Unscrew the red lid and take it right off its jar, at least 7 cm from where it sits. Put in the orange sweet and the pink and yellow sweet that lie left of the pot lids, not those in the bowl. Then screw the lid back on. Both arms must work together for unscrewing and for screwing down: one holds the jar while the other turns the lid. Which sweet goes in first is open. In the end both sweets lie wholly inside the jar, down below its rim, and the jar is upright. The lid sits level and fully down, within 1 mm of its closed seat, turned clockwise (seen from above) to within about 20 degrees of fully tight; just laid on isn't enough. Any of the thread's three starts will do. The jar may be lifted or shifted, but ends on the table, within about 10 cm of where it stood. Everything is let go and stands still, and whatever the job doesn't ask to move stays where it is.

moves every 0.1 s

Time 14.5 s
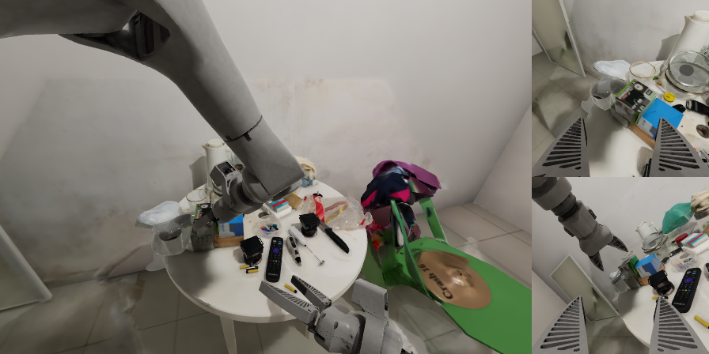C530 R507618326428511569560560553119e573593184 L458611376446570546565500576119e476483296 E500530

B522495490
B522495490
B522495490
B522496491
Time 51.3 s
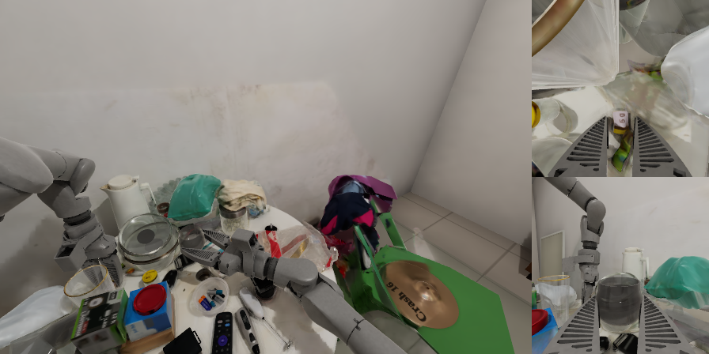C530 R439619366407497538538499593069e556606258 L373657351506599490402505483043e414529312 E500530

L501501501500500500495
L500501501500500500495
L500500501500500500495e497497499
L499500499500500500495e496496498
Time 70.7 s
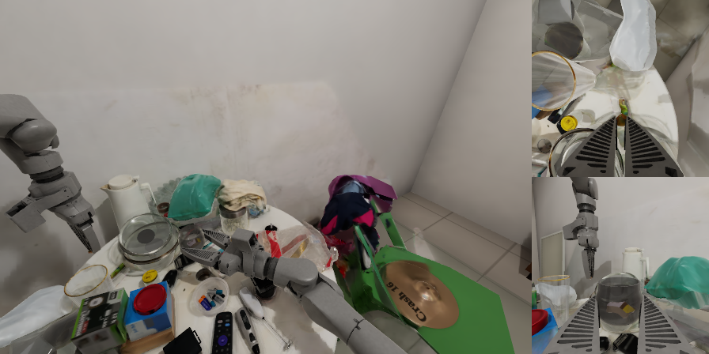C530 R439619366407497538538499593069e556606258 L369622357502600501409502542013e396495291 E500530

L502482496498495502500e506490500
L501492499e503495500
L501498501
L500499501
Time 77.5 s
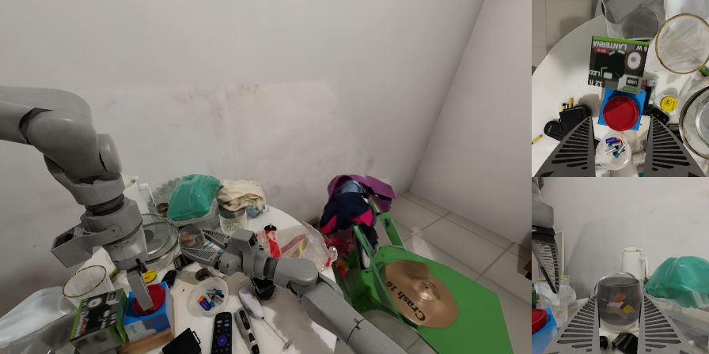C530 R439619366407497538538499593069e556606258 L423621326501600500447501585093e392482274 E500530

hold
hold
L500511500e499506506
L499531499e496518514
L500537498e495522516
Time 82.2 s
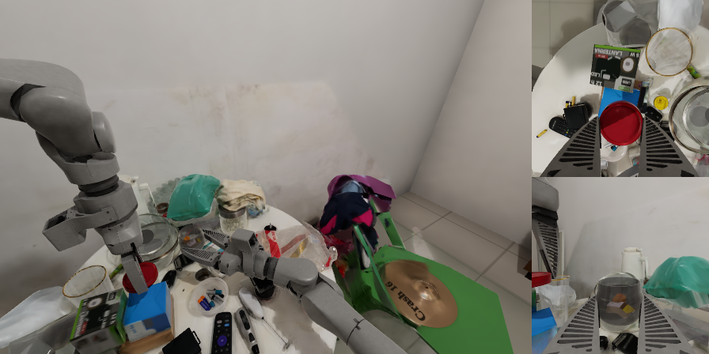C530 R439619366407497538538499593069e556606258 L421612330500600499445501583070e396477273 E500530

L497491542499497503490e536485534
L506491552499498503490e545488541
L519493557e551494544
L532497555500502500490e552500542
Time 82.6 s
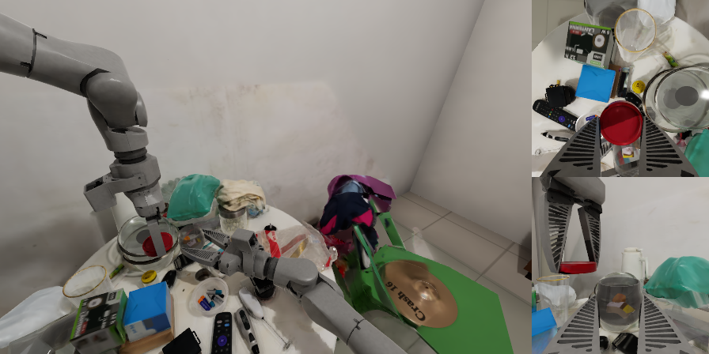C530 R439619366407497538538499593069e556606258 L426607351498600498443500582070e412473288 E500530

L541500548501504498490e549504536
L541502537500505498490e540507527
L530502522500504498490e527506518
L513504508e512503508
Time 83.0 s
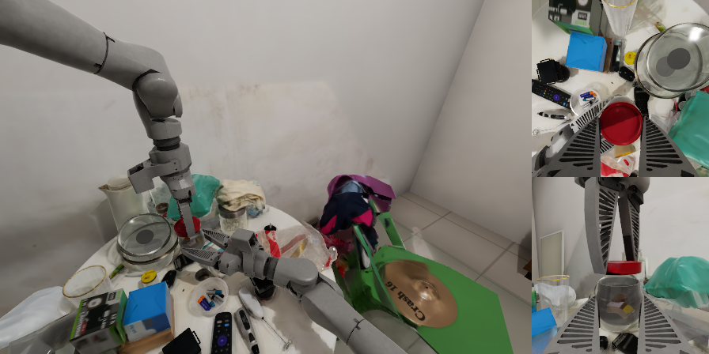C530 R439619366407497538538499593069e556606258 L439607364501600500447501585070e426474297 E500530

L503502501
L501502499
L501502499
L501502499
L501501499
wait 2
L501504499
L501506499
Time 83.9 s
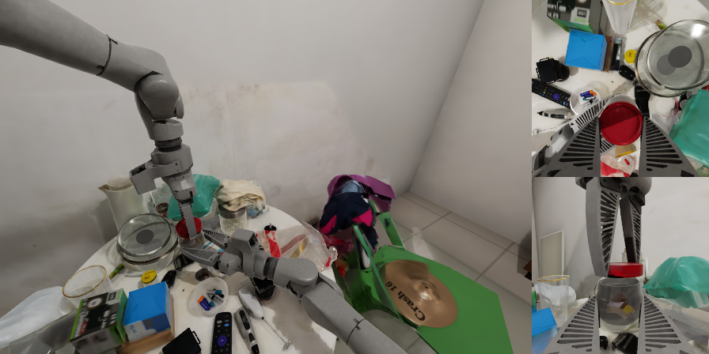C530 R439619366407497538538499593069e556606258 L439608365501600499447501585070e426475298 E500530

L501506499
L501505500
L501505500
L501503500
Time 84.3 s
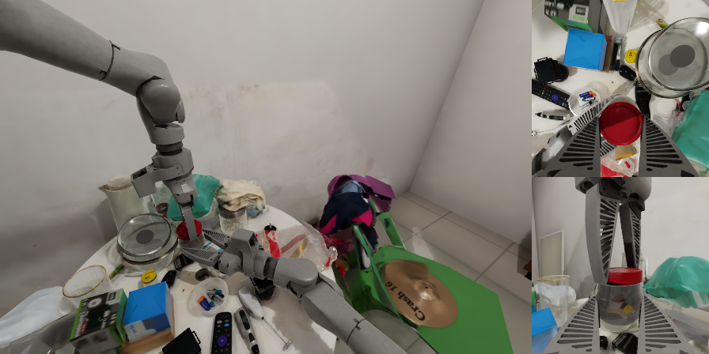C530 R439619366407497538538499593069e556606258 L439610364501600499447501585070e426476299 E500530

L501502500
L501503500
L501504500
L501504500
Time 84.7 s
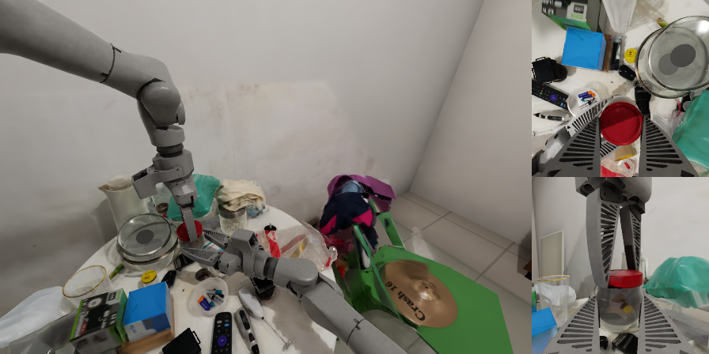C530 R439619366407497538538499593069e556606258 L439611365501600499447501585070e426476299 E500530

L501502500
L501502500
L501502500
L501502500
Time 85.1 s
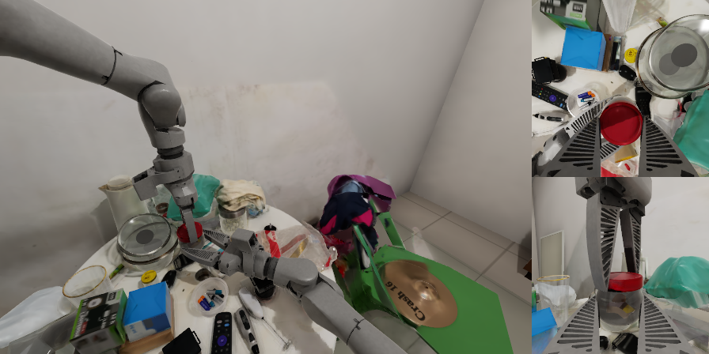C530 R439619366407497538538499593069e556606258 L439612364501600499447501585070e426477300 E500530

L501502500
L501503500
L501502500
L501502500
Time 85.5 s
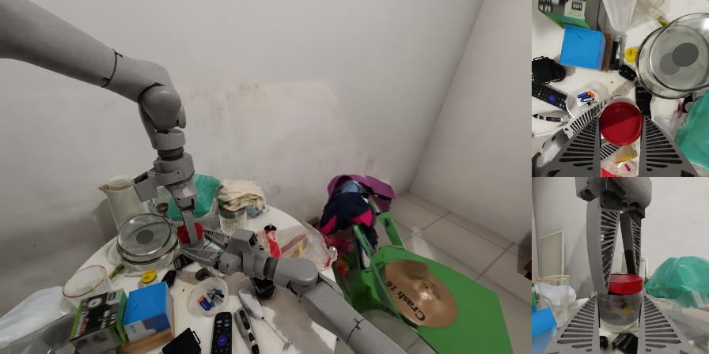C530 R439619366407497538538499593069e556606258 L439613365501600499447501585070e426477300 E500530

L501502500
L501502500
L501502500
L501502500
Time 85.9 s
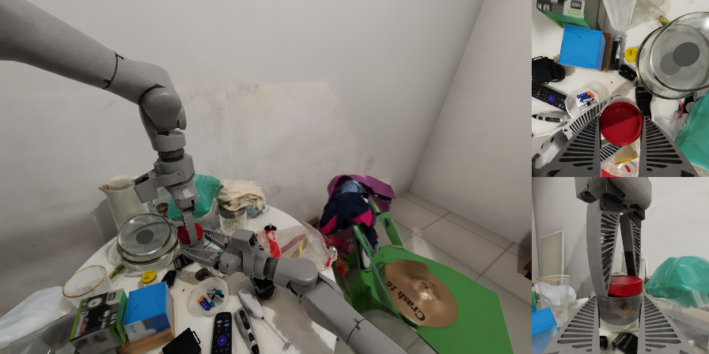C530 R439619366407497538538499593069e556606258 L439614365501600499447501585070e426478300 E500530

L501501500
L501500500
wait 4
L501499499500504500507
L501499499500508500500
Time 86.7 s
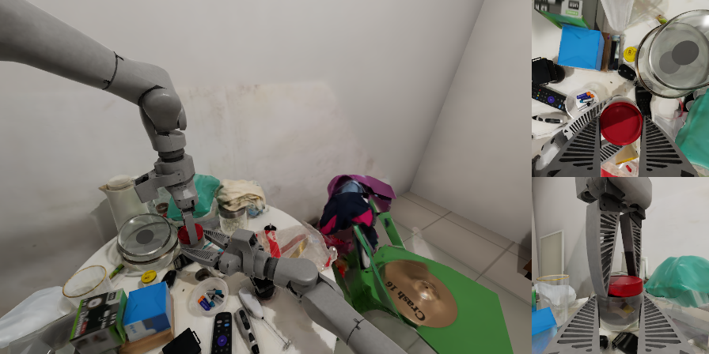C530 R439619366407497538538499593069e556606258 L439614365501600499449501586070e426478300 E500530

L501500499500515500500
L501500499500521500500
L501500499500528500500
L501499499500533500500
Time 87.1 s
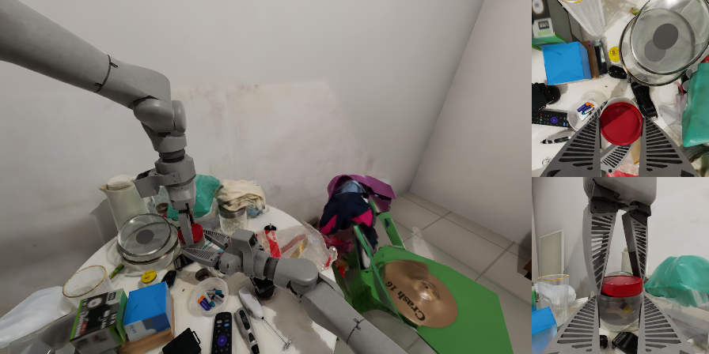C530 R439619366407497538538499593069e556606258 L440614365500600499476501597070e425477299 E500530

L501499499500536500500
L501499500499537499500
L501499500499537499500
L501499500500537499500
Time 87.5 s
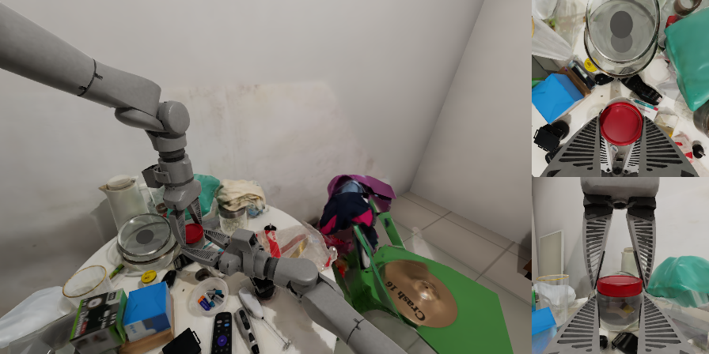C530 R439619366407497538538499593069e556606258 L440614365499600499535502594070e422477298 E500530

L501500500500536500500
L501500500500535500500e502502503
L501500500500530499500e505502503
L501500500500525499500
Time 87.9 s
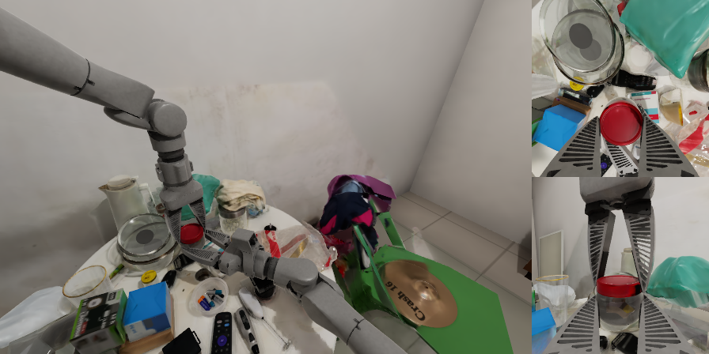C530 R439619366408497538538499593069e556606258 L441614365499600499573501568070e422478299 E500530

L501500500500518500500
L501500500500512500500
L501500500500506500500
L500501501
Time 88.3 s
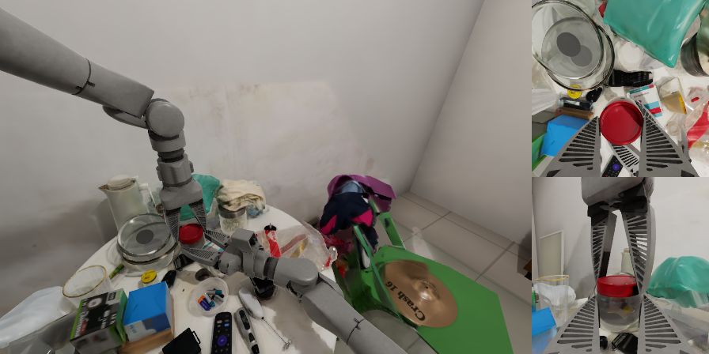C530 R439619366407497538538499593069e556606258 L441614365499600499582502557070e422479299 E500530

L500501501500501500521
L500500501501501500522
L500499502501501500513
R501502501 L498499502e505498500
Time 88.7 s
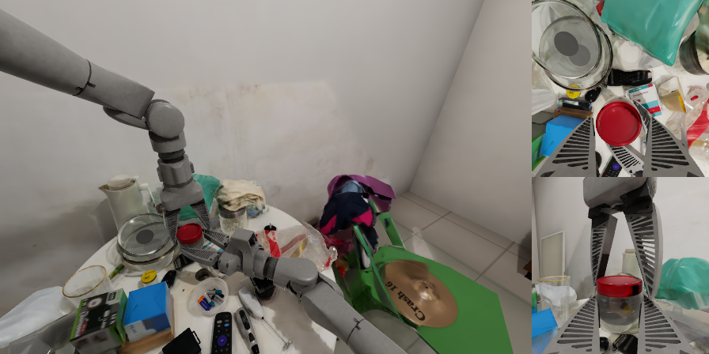C530 R439618366407497537537499593069e556606258 L441615365499600499583501556090e422479299 E500530

R501502501 L498499502e505498501
R501502501
R501503501
R500502501 L500500500507499505500
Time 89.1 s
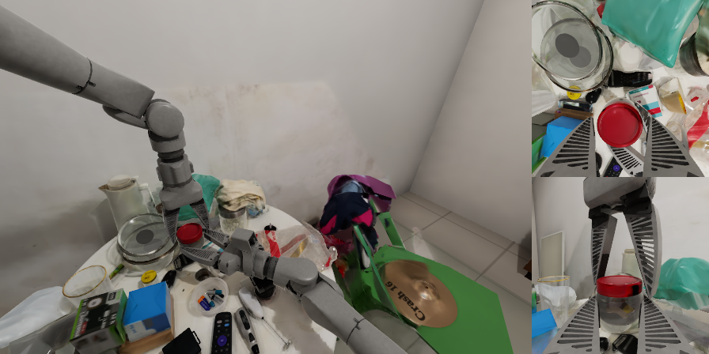C530 R439618366407497537537499593069e556606258 L441615365498600501583501556090e424477299 E500530

L500500501513498510500
L499498500516499512500
L497497501517499512500
L496498500517499513500
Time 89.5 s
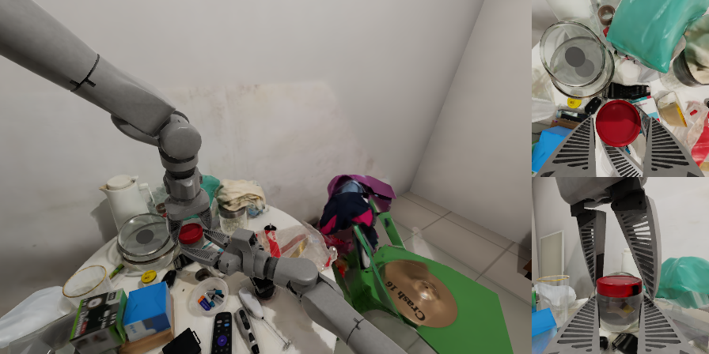C530 R439619366407497538538499593069e556606258 L441614366483596522581501559090e431468293 E500530

L496498500517499513500
L497499500516499513500
L496500499516499513500
L496502497516499513500
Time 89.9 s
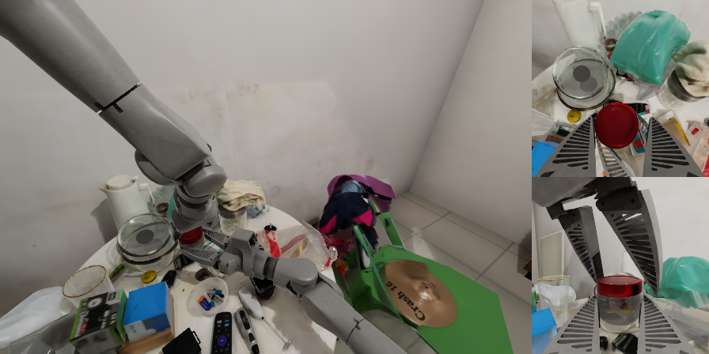C530 R439619366407497538538499593069e556606258 L441612367466583544580500561090e445468295 E500530

L495502496515499513500
L495503497515499513500
L496504497515499513500
L497505496508500508500e532530515
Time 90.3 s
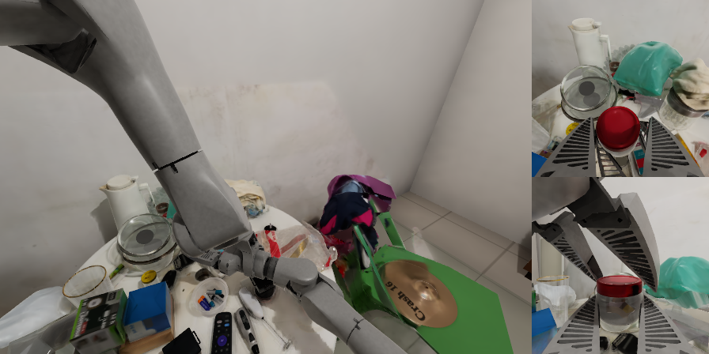C530 R439619366407497538538499593069e556606258 L440612367453566559578500563090e459479303 E500530

L499506495501501503500e516511504
hold
hold
hold
hold
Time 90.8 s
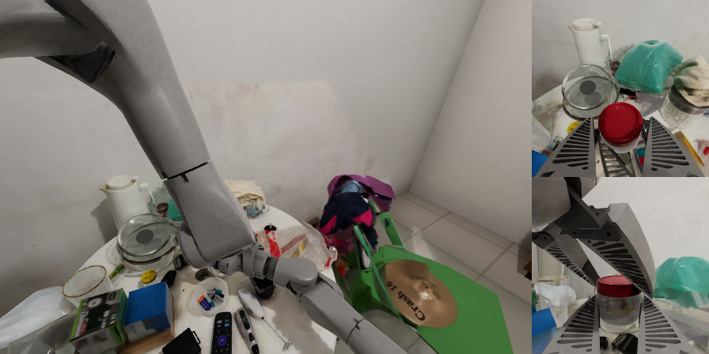C530 R439619366407497538538499593069e556606258 L440613366453565559579500562090e462481304 E500530

L499500501501500501495
L498500501501500501495
L499500500500500500494
L499500500500499500494
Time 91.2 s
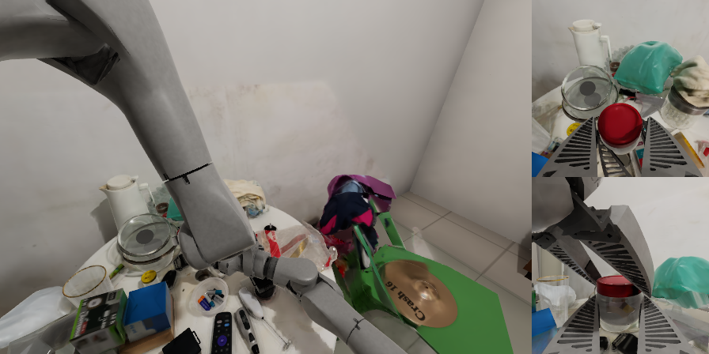C530 R439619366407497538538499593069e556606258 L440612366453564560579500562082e462482304 E500530

L499500500500500500494
L500500499500500500494
L500500499500500500494
L500500500500500500494
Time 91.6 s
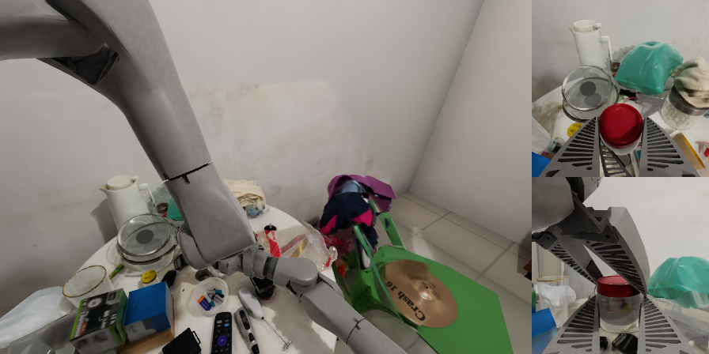C530 R439619366407497538538499593069e556606258 L440612366452564560578501562072e462482304 E500530

L500500500500500500494
L501500500500500500494
L501500500500500500494
L501500500500500500495
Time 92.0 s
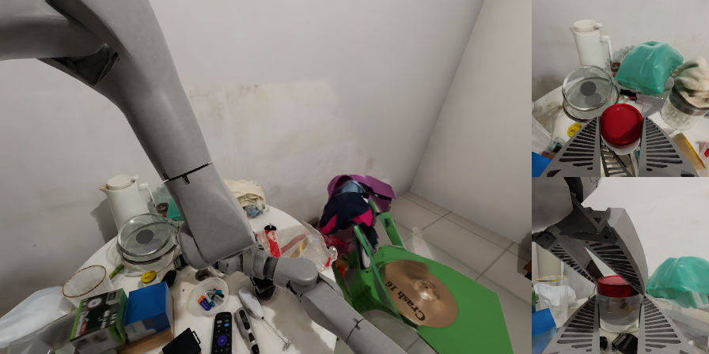C530 R439619366407497538538499593069e556606258 L440612366452564560578501562070e462482304 E500530

L501500500500500500495
L501500500500500500507
hold
hold
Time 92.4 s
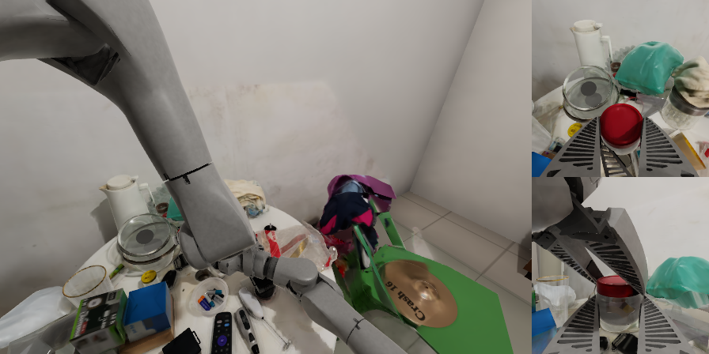C530 R439619366407497538538499593069e556606258 L440612366452564560578501562070e463482304 E500530

hold
R500500499500500500538 L501500500500500500504
R500500499500500500538
R500500500500500500532
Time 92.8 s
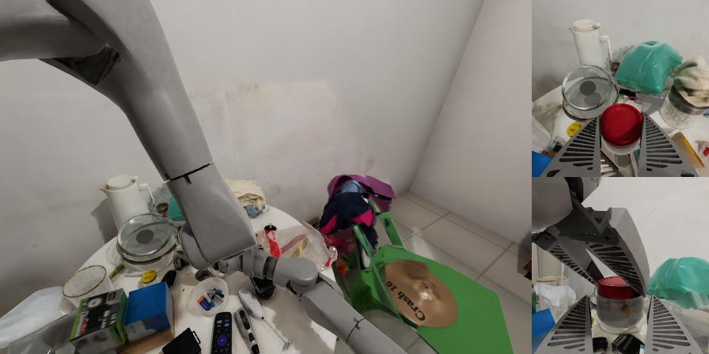C530 R439618366407497538538499593099e556606258 L441612366452564560578501562070e463482304 E500530

R500501500500500500507 L498500500
hold
hold
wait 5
R513502498e508502495
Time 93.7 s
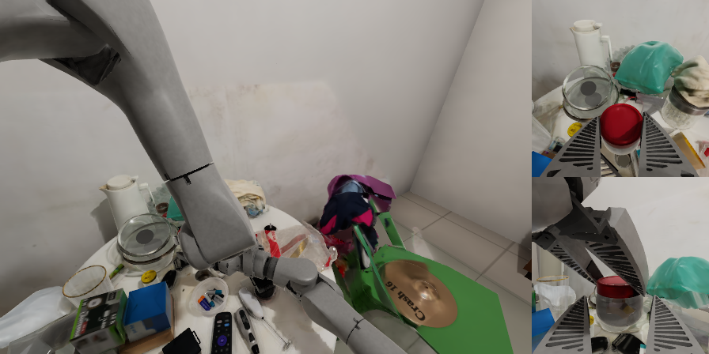C530 R439619366407497537537499593104e558606256 L440613366452564560578501562070e463482304 E500530

R542505492499501501500e525504481
R574506483499503501500e545505465
R583505469e556501456
R572502461500499499500e553495458
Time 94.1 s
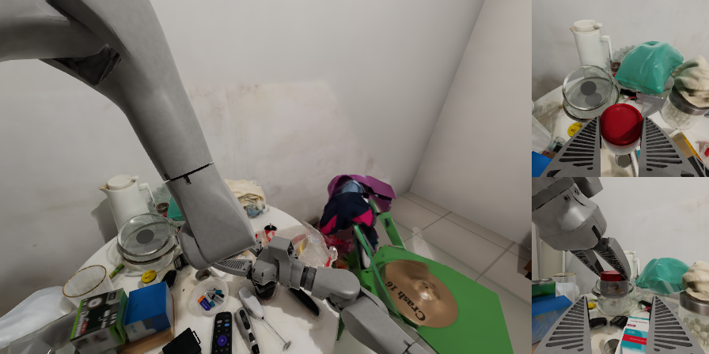C530 R466618358408496539539499592104e572607246 L440613366452564560578501562070e463482304 E500530

R546501468500498498500e537494471
R520502484e516496487
R506501496
R502500501
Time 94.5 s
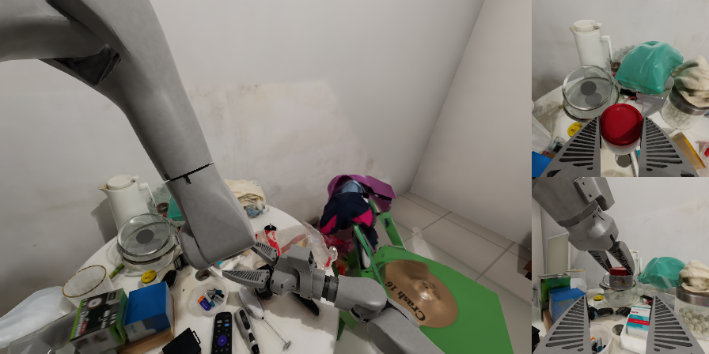C530 R473619352407497537537498593104e580605240 L440613366452564560578501562070e463482304 E500530

R502499502
R502499502
R502499502
R502499501
hold
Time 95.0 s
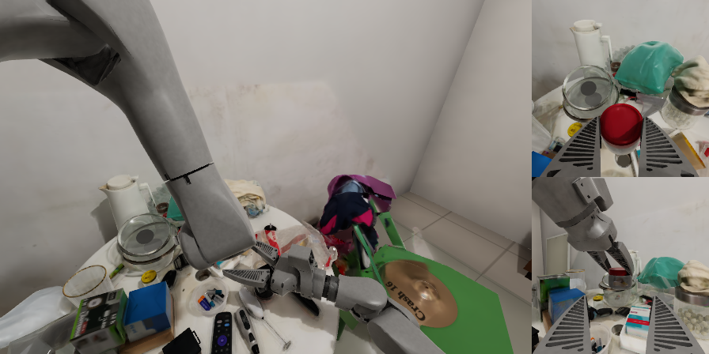C530 R474619352407497538538499593104e580605240 L440613366452564560578501562070e463482304 E500530

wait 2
L499502503500499500500e500501501
L497507509500496500500e502507504
L496514515499492500500e505514507
L496519521499489500500e508520510
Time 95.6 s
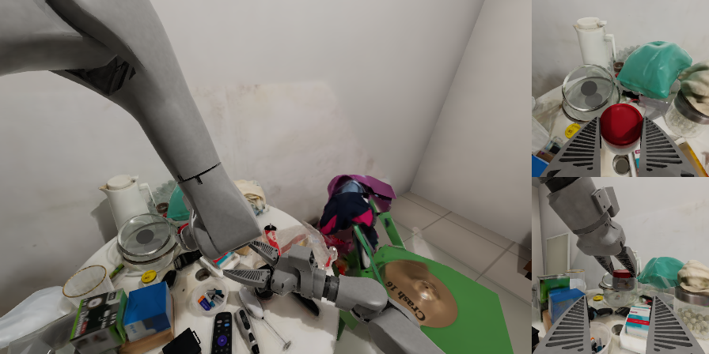C530 R474619352407497538538499593104e580605240 L438616371447564555573501569070e464486306 E500530

L495522524500488500500e510525511
L495522525500488499500e510528511
L496521523499489499500e510527509
L497518521500490500500e509525508
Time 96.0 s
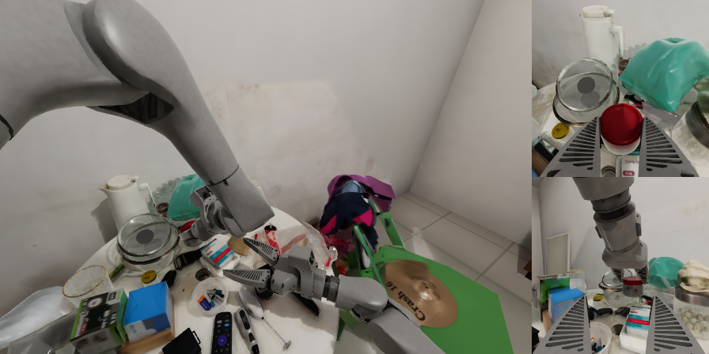C530 R474619352407497538538499593104e580605240 L434623381438564546559500580070e467495310 E500530

L500514516500493500500e508522506
L501510509499496500500e505513503
L501504503e502505501
L502502500
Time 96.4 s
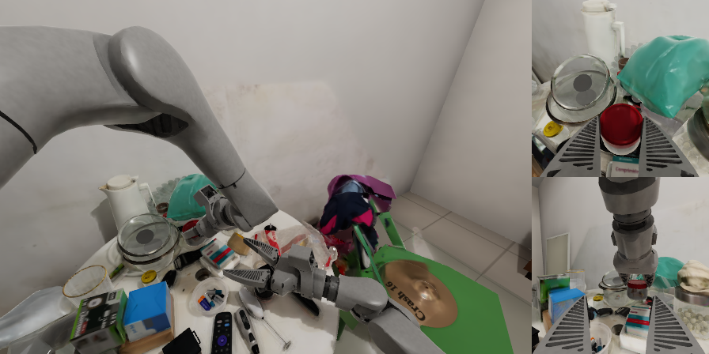C530 R474619352407497538538499593104e580605240 L434626385436564542555500584070e469501311 E500530

hold
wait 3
L500506502
L499511504
L498509502
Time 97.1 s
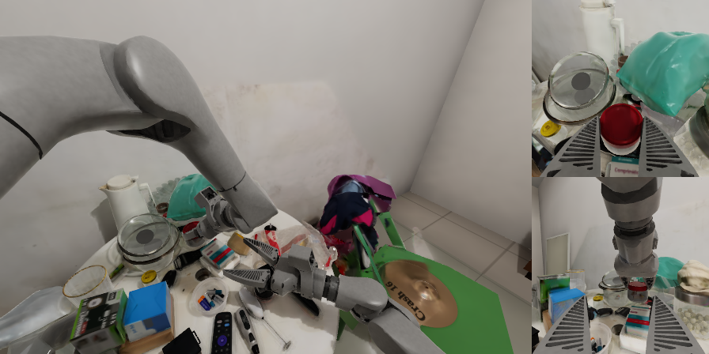C530 R474619352407497538538499593104e580605240 L434628385436564542555500584070e469503312 E500530

L499510503
L498512504
L499509502
L499510503
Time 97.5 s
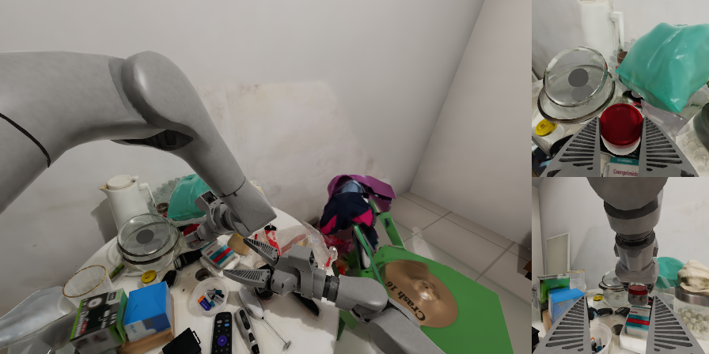C530 R474619352407497538538499593104e580605240 L433632386436564542555500584069e469506313 E500530

L498512505
L499509503
L499510502
L498512504
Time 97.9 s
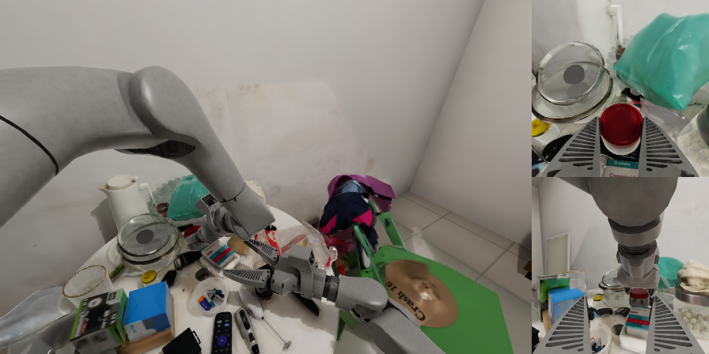C530 R474619352407497538538499593104e580605240 L432636388436564542555500584069e469510314 E500530

L499509502
L498506506
L495505510
L493505511
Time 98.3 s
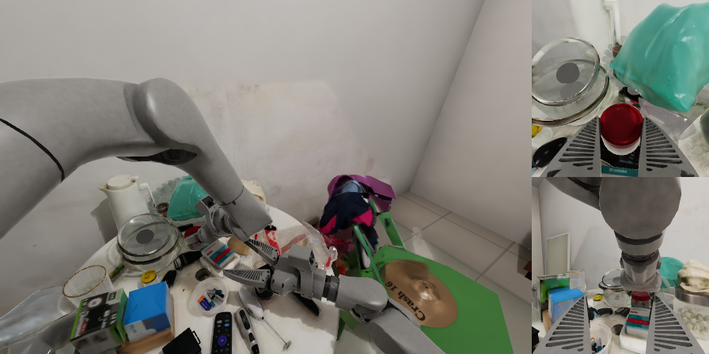C530 R474619352407497538538499593104e580605240 L431638390436564542555500583069e469513314 E500530

L493506511
L492506511
L492506510
L493508508
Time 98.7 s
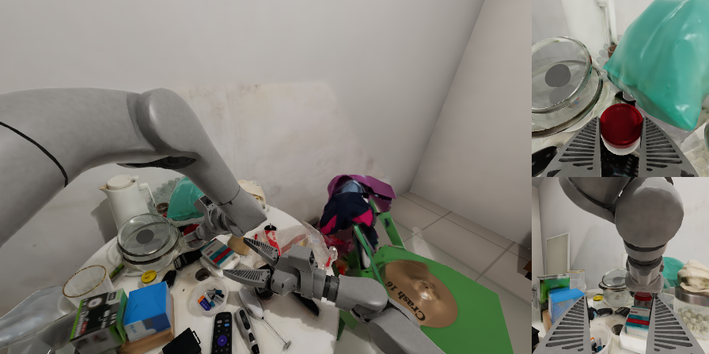C530 R474619352407497538538499593104e580605240 L428640395436564542555500583069e468516315 E500530

L494511507
L496509504
L498507501
L499506500
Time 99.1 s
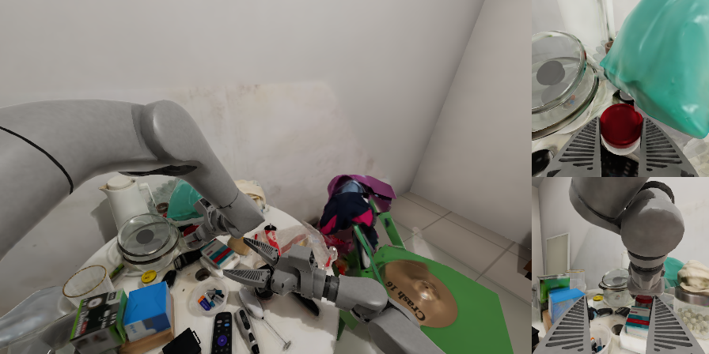C530 R474619352407497538538499593104e580605240 L427644397436564542555500583069e468519316 E500530

L499506499
L500505500
L500503500
Le495501502
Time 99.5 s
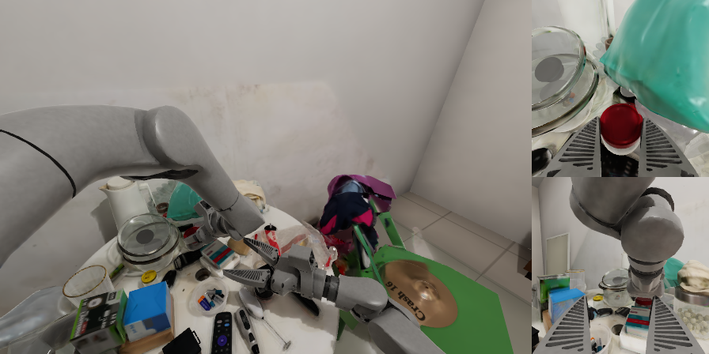C530 R474619352407497538538499593104e580605240 L427645397436564542555500583069e468521316 E500530

Le495500502
L498501498
L499501499500500500519
L499500499500500500519
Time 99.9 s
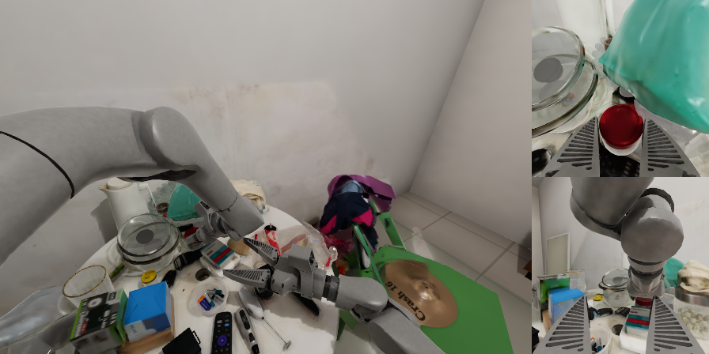C530 R474619352407497538538499593104e580605240 L427645397436564542555500583080e467521316 E500530

L500500499500500500512
hold
hold
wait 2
L502498499
